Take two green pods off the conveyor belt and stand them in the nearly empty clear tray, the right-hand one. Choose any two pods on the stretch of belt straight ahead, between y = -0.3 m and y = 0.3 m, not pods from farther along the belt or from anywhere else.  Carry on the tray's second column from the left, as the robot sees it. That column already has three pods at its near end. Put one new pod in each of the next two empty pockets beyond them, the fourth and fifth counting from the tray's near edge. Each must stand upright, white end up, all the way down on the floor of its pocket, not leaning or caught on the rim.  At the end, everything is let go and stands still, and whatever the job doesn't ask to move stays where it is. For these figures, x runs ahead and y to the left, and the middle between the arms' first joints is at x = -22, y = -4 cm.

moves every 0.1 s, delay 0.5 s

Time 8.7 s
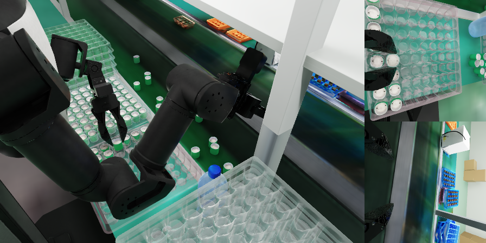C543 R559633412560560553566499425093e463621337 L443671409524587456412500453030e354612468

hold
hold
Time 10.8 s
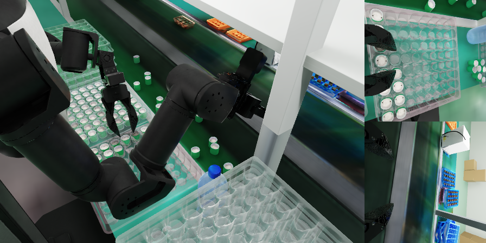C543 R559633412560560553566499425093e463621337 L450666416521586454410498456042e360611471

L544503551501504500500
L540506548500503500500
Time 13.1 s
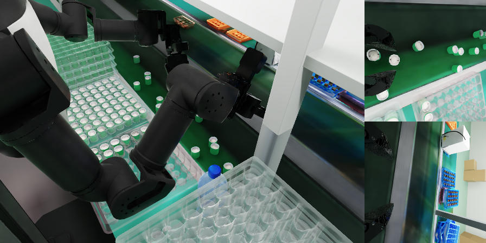C543 R559633412560560553566499425093e463621337 L497670473515587452405500469042e408595475

L502505500500499500477
L501501500500499500477
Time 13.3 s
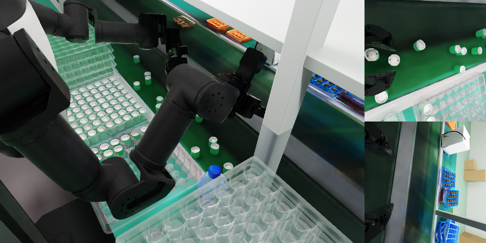C543 R559633412560560553566499425093e463621337 L497675472515587452405500470042e410595473

L501499500500500500483
L500500500500500500490
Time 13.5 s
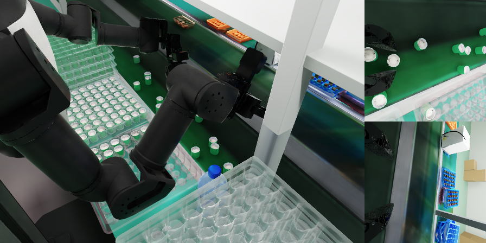C543 R559633412560560553566499425093e463621337 L497680472515587452405500470042e413595471

L500500501500500500490
L500500501500500500490
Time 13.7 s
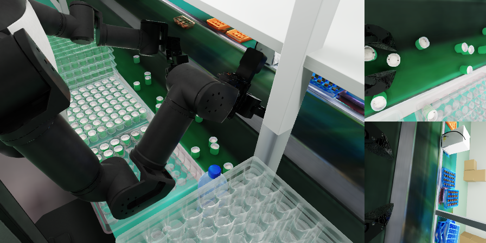C543 R559633412560560553566499425093e463621337 L497682472515587452405500470042e415594470

L500498500
L500497500
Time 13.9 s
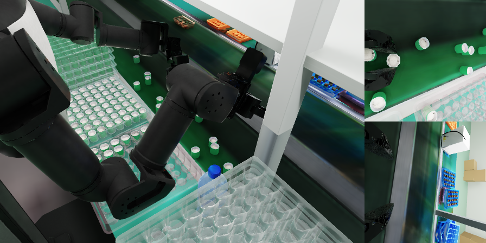C543 R559633412560560553566499425093e463621337 L498683472515587452405500469030e415594469

L500498500
hold
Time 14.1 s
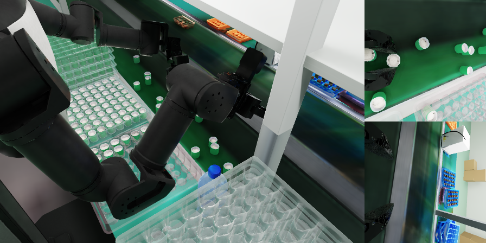C543 R559633412560560553566499425093e463621337 L498683472515587452405500469030e416594469

hold
L501498499
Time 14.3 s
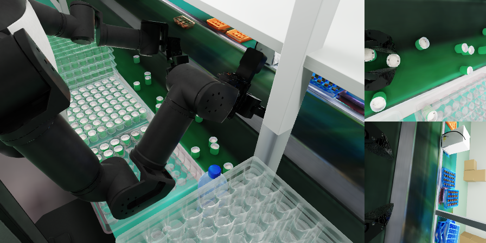C543 R559633412560560553566499425093e463621337 L498683472515587452405500469030e416594469

L501498499
hold
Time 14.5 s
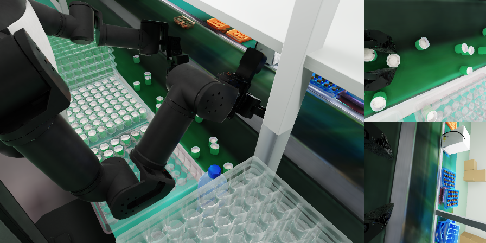C543 R559633412560560553566499425093e463621337 L498682472515587453405500469030e415594470

hold
hold
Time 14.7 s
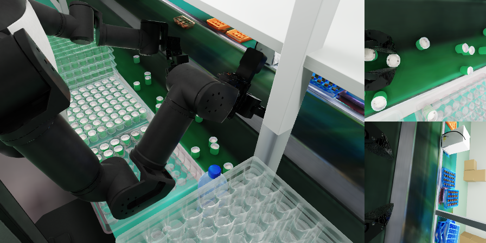C543 R559633412560560553566499425093e463621337 L497682472515587453405500469030e415594470

L500491500
L500483500
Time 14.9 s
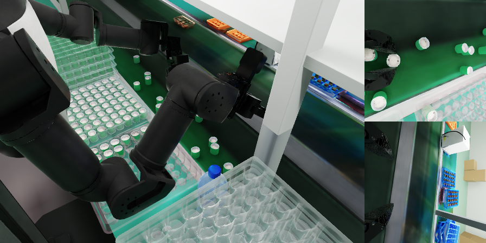C543 R559633412560560553566499425093e463621337 L497682472515587453405500469030e415594470

L499467498
L497455495
L485461479500499499490
L472473463
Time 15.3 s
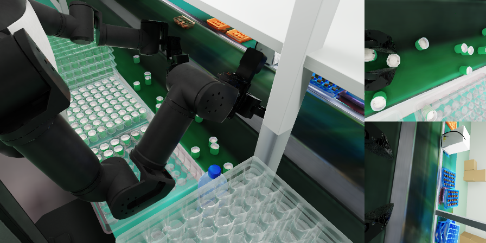C543 R559633412560560553566499425093e463621337 L498681472515587452405500469030e414595470

L460491452500499500490
L460499450500497499490
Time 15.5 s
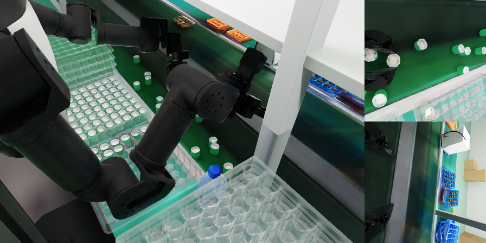C543 R559633412560560553566499425093e463621337 L497677472515587452405499469030e411595473

L458503450500496499490
L458502449500496500490
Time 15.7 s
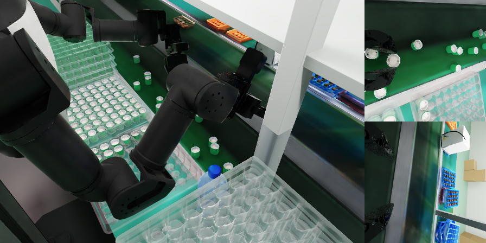C543 R559633412560560553566499425093e463621337 L496668470516587453405499468030e404596476

L458502449500496500490
L459503449499496499490e465516484
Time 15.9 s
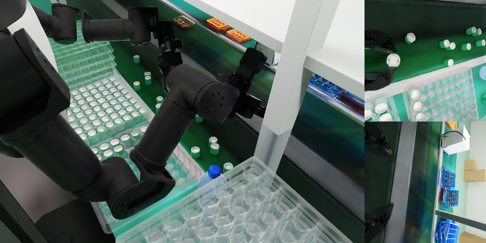C543 R559633412560560553566499425093e463621337 L491664465516587453406499467030e397599479

L459505450499496500490e468516482
L460505451499497500490
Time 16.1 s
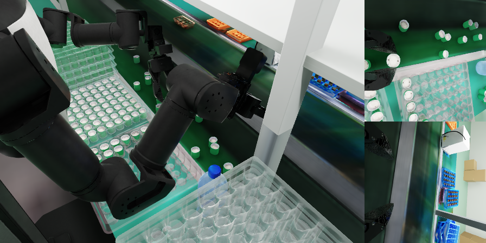C543 R559633412560560553566499425093e463621337 L482663452518587454407500463030e385603479

L466504457
L470504463499500501490
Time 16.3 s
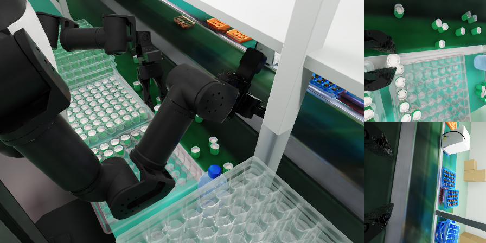C543 R559633412560560553566499425093e463621337 L474664443520587455409500459030e377606477

L480503476
L486502482
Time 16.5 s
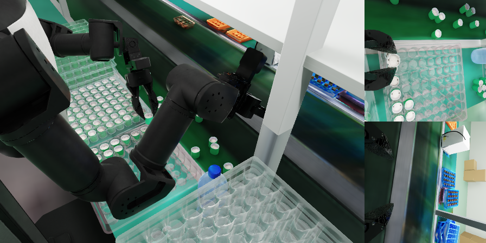C543 R559633412560560553566499425093e463621337 L466665433523587456410501456030e370609474

L493501492
L497501496
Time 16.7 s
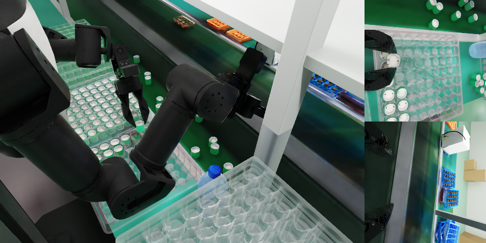C543 R559633412560560553566499425093e463621337 L458665424524587456411501454030e365612471

hold
hold
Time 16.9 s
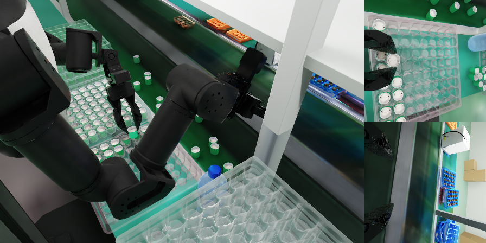C543 R559633412560560553566499425093e463621337 L453666418524587456412501453030e362613470

hold
hold
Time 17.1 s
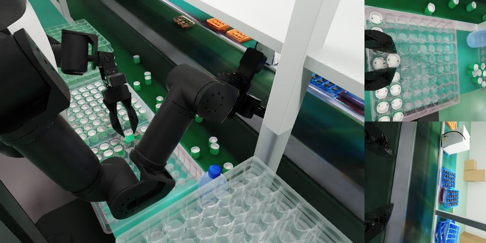C543 R559633412560560553566499425093e463621337 L451666416524587456412500453030e361613469

L499507499
L499514499
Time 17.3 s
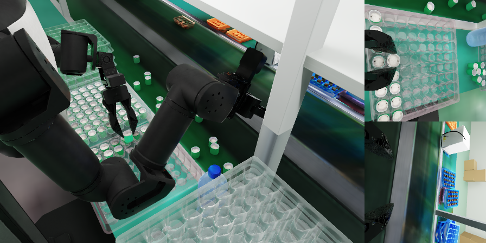C543 R559633412560560553566499425093e463621337 L451666415523587456412500453030e361613469

L499518499
L500518499
L500514500
L500510500
L501504500
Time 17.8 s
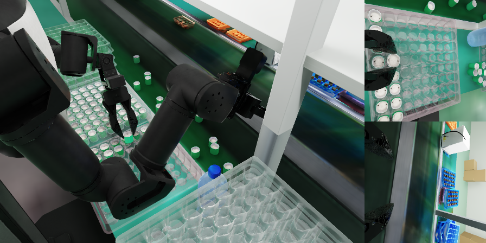C543 R559633412560560553566499425093e463621337 L451668415524587456412501453030e360613468

hold
hold
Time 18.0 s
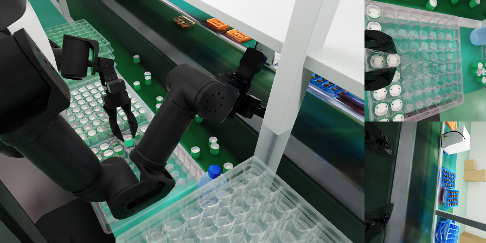C543 R559633412560560553566499425093e463621337 L451672415523587456411500454030e359614467

hold
L501499500500500500514
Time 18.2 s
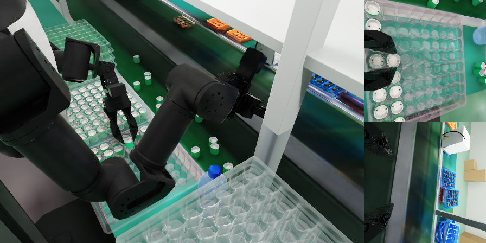C543 R559633412560560553566499425093e463621337 L451675415523587456411500454030e359614467

L501500500500500500514
L500500500500500500511
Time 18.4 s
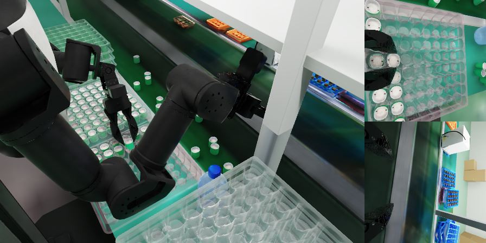C543 R559633412560560553566499425093e463621337 L451676415523587456411500453030e358614467

L500500500500500500505
hold
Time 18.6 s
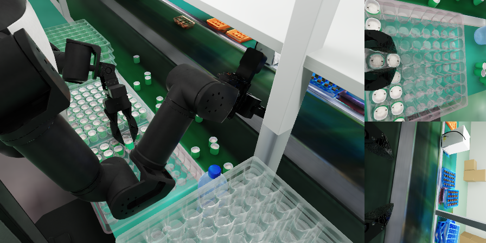C543 R559633412560560553566499425093e463621337 L451676415523587456412500453030e358614467

hold
hold
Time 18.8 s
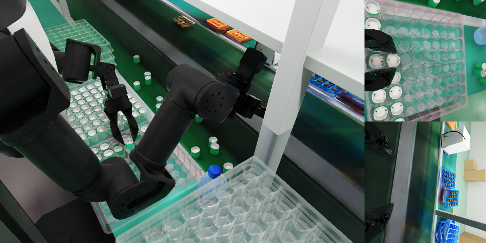C543 R559633412560560553566499425093e463621337 L451676415523587456412500453035e358614466

hold
L500492500
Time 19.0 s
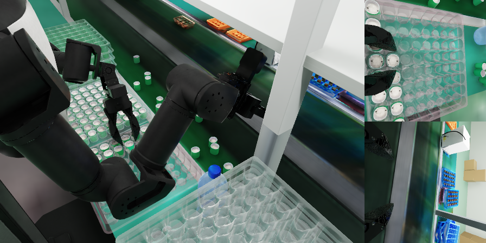C543 R559633412560560553566499425093e463621337 L451676415523587456412500453041e359614466

L500485500
L497473507
L492465513
L491468520
L489476522
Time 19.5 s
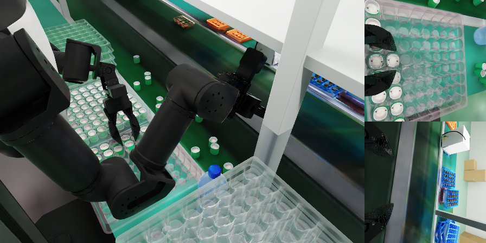C543 R559633412560560553566499425093e463621337 L451676415523587456412500453042e359614466

L489485519
L493490513
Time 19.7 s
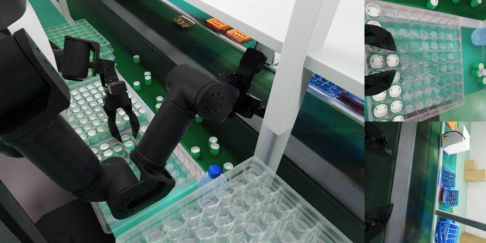C543 R559633412560560553566499425093e463621337 L450671415523587456412499453042e359613468

L496495506
L499498502
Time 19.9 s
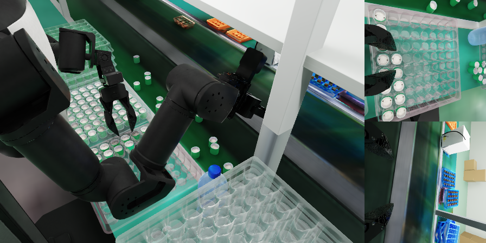C543 R559633412560560553566499425093e463621337 L448664418523587456411499454042e358611471

hold
hold
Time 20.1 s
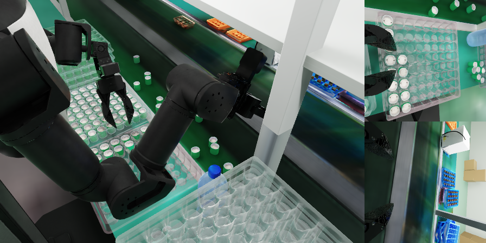C543 R559633412560560553566499425093e463621337 L446660422523587456411500453042e355608473

hold
hold
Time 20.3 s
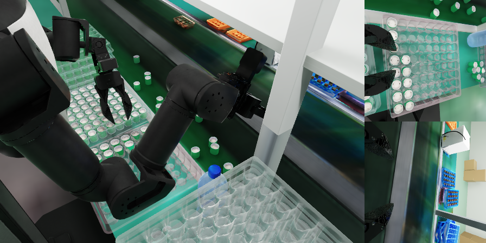C543 R559633412560560553566499425093e463621337 L445658424523587456412500453042e353607474

hold
hold
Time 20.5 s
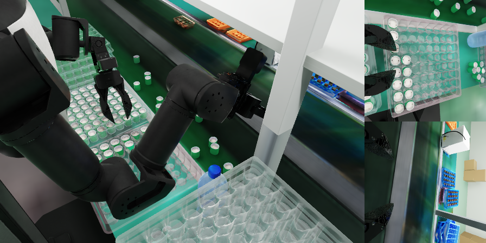C543 R559633412560560553566499425093e463621337 L445658424523587456412500453042e353607474

hold
hold
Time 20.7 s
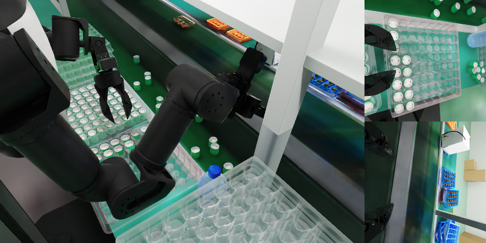C543 R559633412560560553566499425093e463621337 L445658424523587456412500453042e353607474

hold
hold
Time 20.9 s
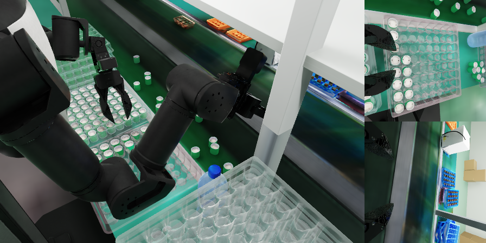C543 R559633412560560553566499425093e463621337 L445658424523587456412500453042e353607474

hold
hold
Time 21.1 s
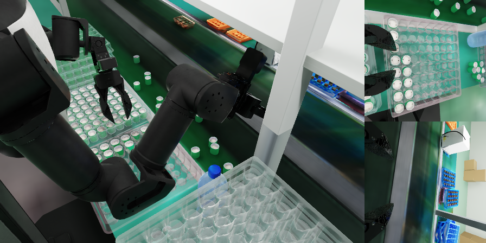C543 R559633412560560553566499425093e463621337 L445658424523587456412500453042e353607474

hold
